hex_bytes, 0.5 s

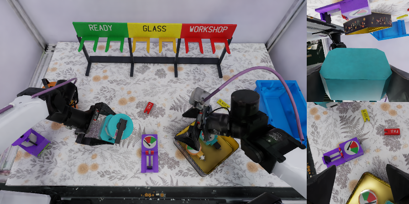R 89 527 222, -86 40 32, 38 7 92, 81. L -128 573 224, 73 69 -6, 24 -17 96, 82. Camera 708, 0 87 50, 100 -1 0

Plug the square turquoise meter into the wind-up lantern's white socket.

6509276BC5D14939DB4BF7FB7F68017FB807811969
